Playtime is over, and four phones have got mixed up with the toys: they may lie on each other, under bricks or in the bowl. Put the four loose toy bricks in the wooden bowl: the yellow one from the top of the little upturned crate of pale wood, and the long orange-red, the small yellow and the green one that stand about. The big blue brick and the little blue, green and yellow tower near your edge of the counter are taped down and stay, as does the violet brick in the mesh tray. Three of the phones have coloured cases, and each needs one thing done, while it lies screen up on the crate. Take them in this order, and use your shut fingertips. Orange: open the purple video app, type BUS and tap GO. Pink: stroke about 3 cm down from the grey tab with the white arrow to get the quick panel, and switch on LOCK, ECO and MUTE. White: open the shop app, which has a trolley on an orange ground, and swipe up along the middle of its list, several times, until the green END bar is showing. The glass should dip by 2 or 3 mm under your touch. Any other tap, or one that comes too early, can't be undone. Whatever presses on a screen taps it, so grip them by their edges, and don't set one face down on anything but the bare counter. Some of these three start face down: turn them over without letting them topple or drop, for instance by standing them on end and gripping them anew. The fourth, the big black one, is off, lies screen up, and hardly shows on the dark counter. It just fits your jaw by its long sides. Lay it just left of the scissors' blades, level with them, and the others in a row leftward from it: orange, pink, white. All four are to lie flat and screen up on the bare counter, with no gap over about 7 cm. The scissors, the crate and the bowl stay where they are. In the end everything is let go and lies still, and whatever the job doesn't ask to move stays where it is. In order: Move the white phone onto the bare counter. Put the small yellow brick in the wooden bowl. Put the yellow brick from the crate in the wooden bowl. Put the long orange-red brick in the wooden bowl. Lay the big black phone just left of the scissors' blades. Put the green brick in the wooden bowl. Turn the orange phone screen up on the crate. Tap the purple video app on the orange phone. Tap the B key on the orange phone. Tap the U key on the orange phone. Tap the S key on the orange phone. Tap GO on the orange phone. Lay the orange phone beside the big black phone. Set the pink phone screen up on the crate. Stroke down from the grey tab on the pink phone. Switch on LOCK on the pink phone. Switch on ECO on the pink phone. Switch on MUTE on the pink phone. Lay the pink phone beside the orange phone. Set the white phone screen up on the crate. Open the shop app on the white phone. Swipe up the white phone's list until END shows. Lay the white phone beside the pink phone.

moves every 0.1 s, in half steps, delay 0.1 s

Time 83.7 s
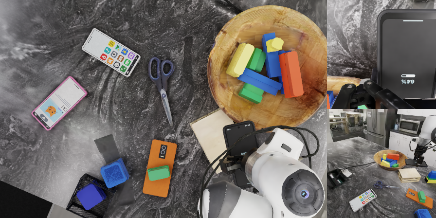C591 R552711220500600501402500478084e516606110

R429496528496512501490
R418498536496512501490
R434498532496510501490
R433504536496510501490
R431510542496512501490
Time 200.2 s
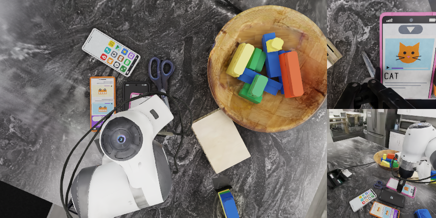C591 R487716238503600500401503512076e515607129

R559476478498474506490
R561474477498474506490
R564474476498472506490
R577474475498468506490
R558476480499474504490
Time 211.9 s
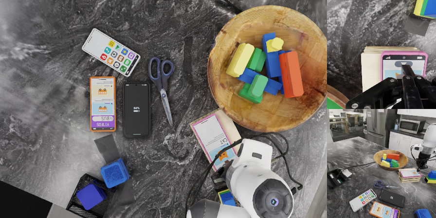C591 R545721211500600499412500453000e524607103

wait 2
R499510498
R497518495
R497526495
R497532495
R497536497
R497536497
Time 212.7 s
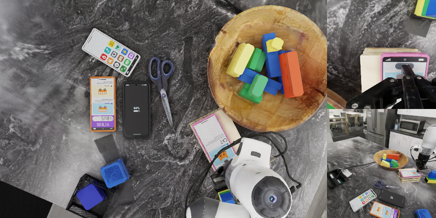C591 R545723211500600498412499453000e524607104

R497526497
R497518497
R492516506
R487516517
R482518526
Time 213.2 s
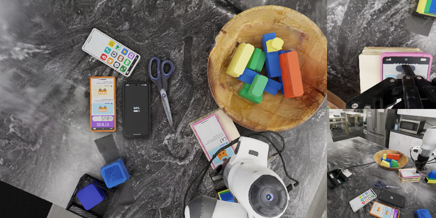C591 R545725212500600499412500453000e524607106

R477518533
R476518539
R475518541
R481518530
R486516519
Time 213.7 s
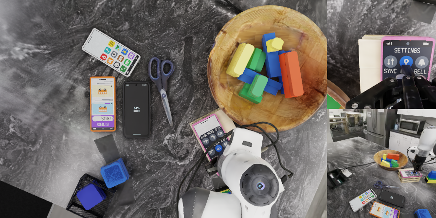C591 R542725217501600499412501452000e525606111

R491504510
R490488505
R489478501
R488470498
R484468505
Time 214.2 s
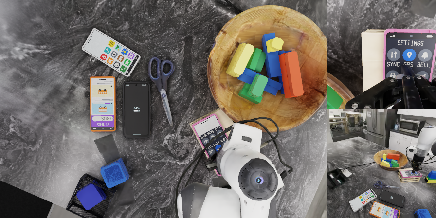C591 R542724220502600499412501452000e524606113

R478470510
R476474511
R476480511
R476484511
R478488510
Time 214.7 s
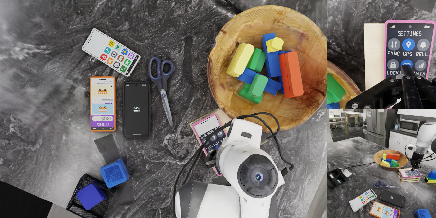C591 R540720222502600500412502452000e524606113

R478490512
R480490511
R481492507
R485496502
R486498498
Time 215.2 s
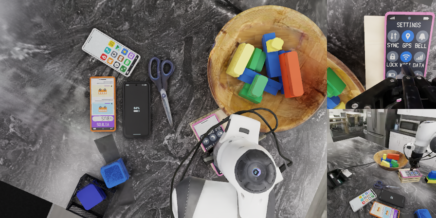C591 R539718225502600500412502452000e524606114

R487498496
R487496496
R487496496
R490496497
R494498498
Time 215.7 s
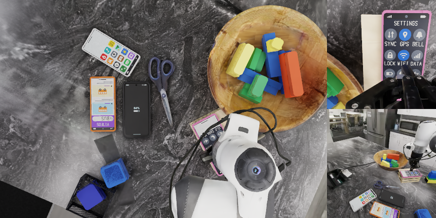C591 R538718225501600499412500453000e524606115

hold
hold
R504500499
R504500499
hold
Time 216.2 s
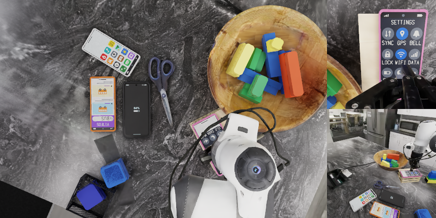C591 R537718225500600499411500454000e524606115

hold
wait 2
R513504498
R522506496
R528508496
R528510496
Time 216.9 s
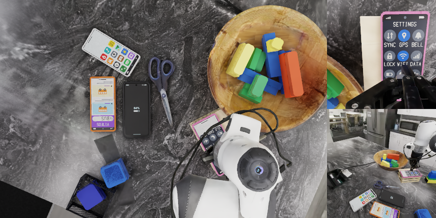C591 R539718224500600499411500455000e523606115

R526512497
R523514499
R523516501
R523516501
R520514502
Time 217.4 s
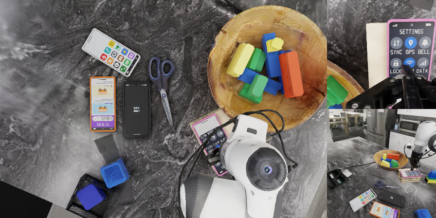C591 R542720223500600497411499455000e524606116

R515512505504496499500
R513508506505496497500
R510508507505496497500
R508506507505496497500
R508506507505496497500
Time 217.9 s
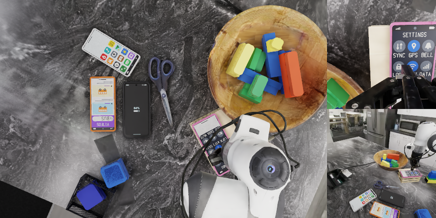C591 R543720223500600497411498455000e524606116

R508506502504496499500
R506506500
R503504497
hold
hold
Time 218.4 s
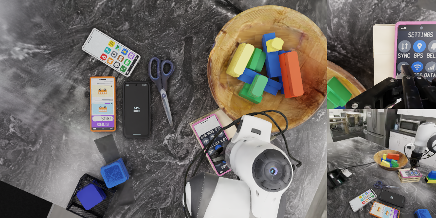C591 R545721224500600499411499454000e524606116

hold
hold
hold
hold
hold
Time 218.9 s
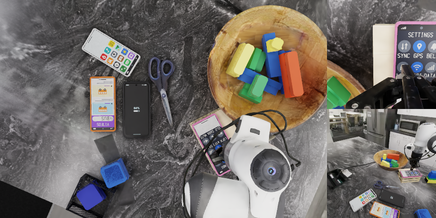C591 R544721224500600499412500453000e524606116

hold
hold
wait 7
R500508500
R500514500
R499522502
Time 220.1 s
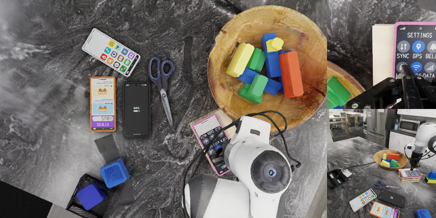C591 R544721223500600499412500453000e524606116

R501526504
R503532505
R502536507
R503536509
R503534509
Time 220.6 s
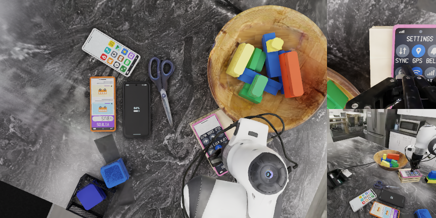C591 R544725222500600500412500453000e524606116

R503526509
R503526509
R503508509
R503492509
R503480509
R503470509
R495470517
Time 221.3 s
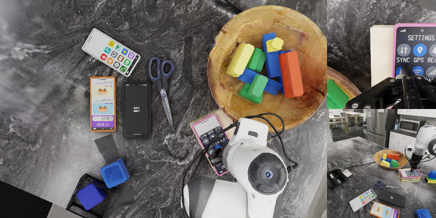C591 R544724223500600501412500453000e524606116

R490474526
R485482529
R487490523
R489498524494500500500
R491502524494500500500
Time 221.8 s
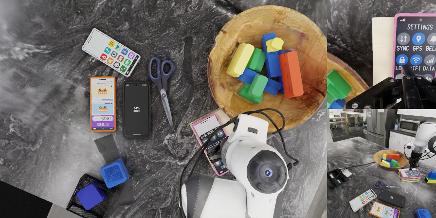C591 R543720226500600502412501453000e524606116

R490506526494500500500
R489508528494500500500
R487510529494502500500
R487510529493502502500
R491508524493502502500
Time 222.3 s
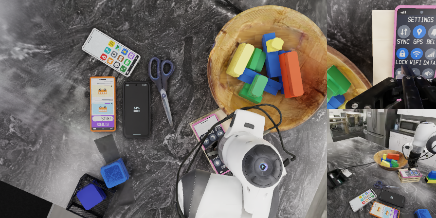C591 R541720228501600502412502453000e524606118

R494506521493502502500
R493506517495502503500
R494504513495502503500
R492504512495500503500
R492504512495500503500
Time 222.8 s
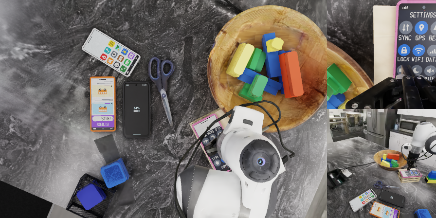C591 R541721230502600501412502453000e524606121

R493504510495500503500
R496504507
R501504504
hold
R504500499
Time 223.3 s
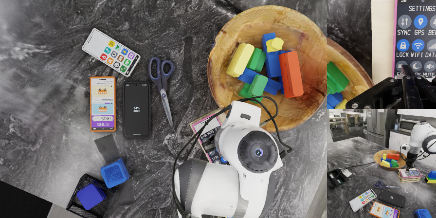C591 R540721232501600499412500453000e523606123

R503498497
R501496496
R501498496
R499498496
R499498498
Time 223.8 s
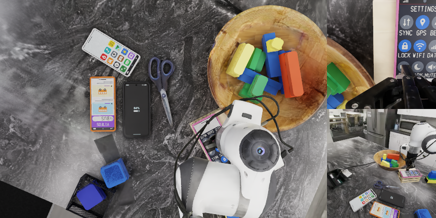C591 R540722232501600499412500453000e523606124

R499498498
R499498498
R499498498
R499498498
R499498498
R499498498
R499498496
R499500496
R499500496
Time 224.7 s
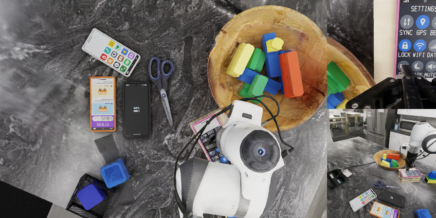C591 R540721232501600499412500453000e523606124

R499502496
hold
hold
hold
hold
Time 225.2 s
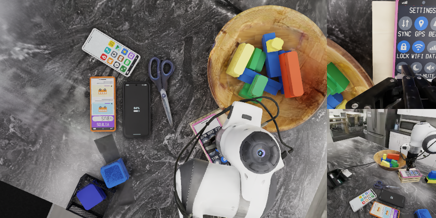C591 R540721231501600499412500453000e523606123

hold
R501506502
R501514502
R501522502
R501528504
R502532507
R503536511
R504536514
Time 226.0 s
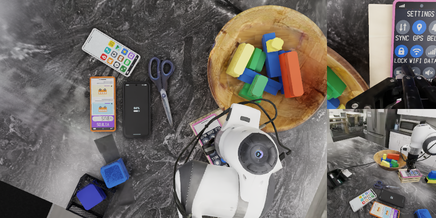C591 R540724229500600498412499453000e523606123

R505536516
R505528516
R505526516
R505508516
R505492516
R505480516
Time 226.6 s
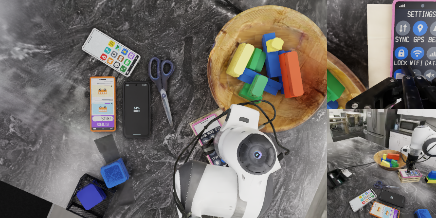C591 R540725229500600498412499453000e523606124

R504470516
R487472502
R473476492
R464482487
R472490487
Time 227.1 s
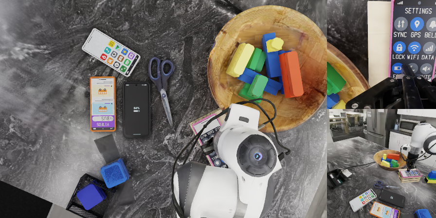C591 R538721230500600499412500452000e523606122

R475496486
R477502487
R477502487
R476502489
R476502491
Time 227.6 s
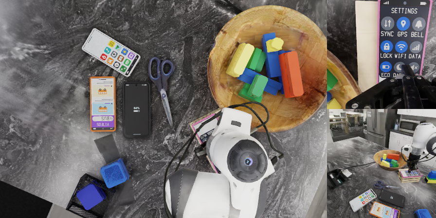C591 R534721228500600499413500451000e523606119

R476502491
R475502492
R481502494
R486500498
R491500502
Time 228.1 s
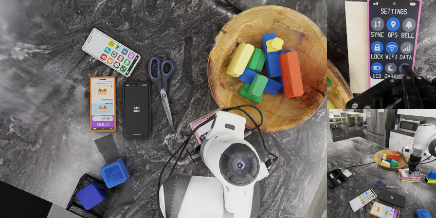C591 R531721226500600499413499451000e522606117

R493500502
R493500504
R493500504
R494500505
hold
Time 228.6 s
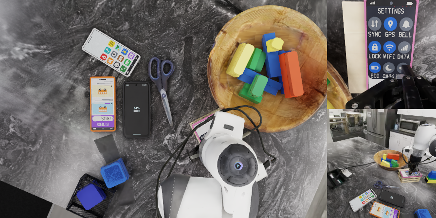C591 R530721226500600499412499452000e522606117

hold
R506500502
R506500502
R506500502
R503500503
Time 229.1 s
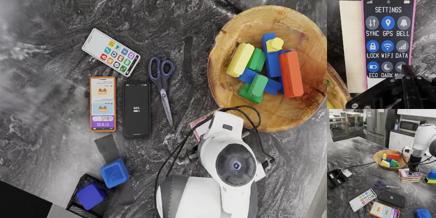C591 R530721226500600499412499453000e522606117

hold
hold
hold
hold
hold
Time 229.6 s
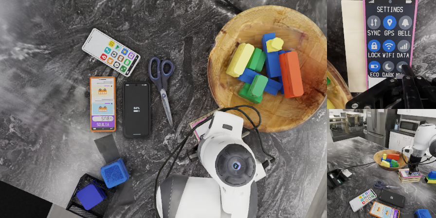C591 R530721226501600499412500453000e522606117

R500508500
R500514500
R500522500
R501530498
R502534501
R501538502
R501536502
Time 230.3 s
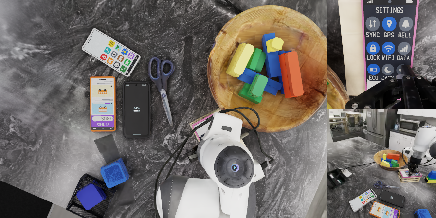C591 R530724225501600500412501453000e522606117

R501534504
R501526504
R501524504
R501508502
R501490502
R501478502
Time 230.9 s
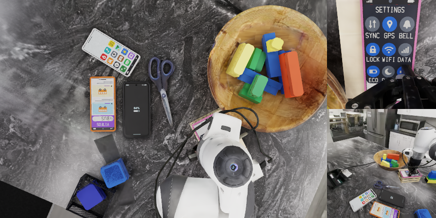C591 R530725226501600500412501453000e522606118

R501470502
R512470495496500501540
R522474488496500501540
R529480486496500501540
R526486485496500501540
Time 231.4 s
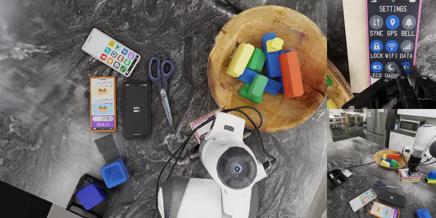C591 R531722226501600501411501454017e523606117

R523492486494498500540
R521496486494496500540
R524498484494496500540
R526498485496496501537
R528500483496496501528
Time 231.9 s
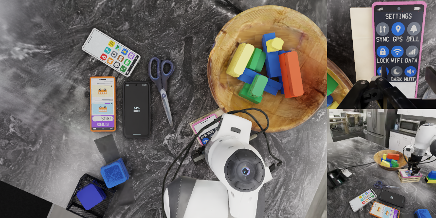C591 R534721225501600501411501455065e523606115

R526500485496496501518
R519500485496496501508
R512500487496496501500
R508500488496496501500
R506500487496496501500
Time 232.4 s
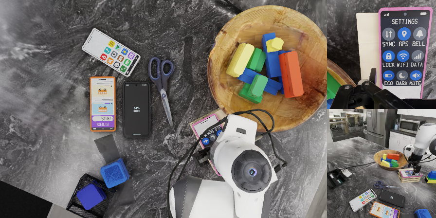C591 R537721225501600501411501455088e524606115

R506500487496496501500
R505498489
R502498492
R499498496
R496498499
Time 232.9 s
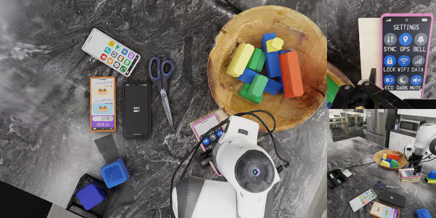C591 R538722223501600499411500454088e523606115

R496498501
hold
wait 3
R500510500
R502520501
R501520502
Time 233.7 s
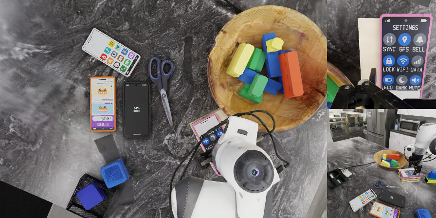C591 R538721223501600499412500453088e523606115

R501526504
R502528509
R501532511
R502528513
R502528513
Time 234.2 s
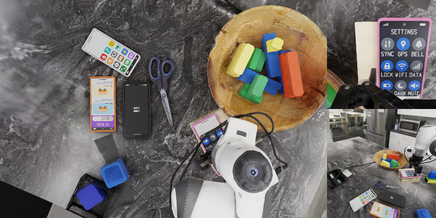C591 R538724222501600498412500453088e523606115

R502530515
R500532515
R500528515
R500522515
R502518515
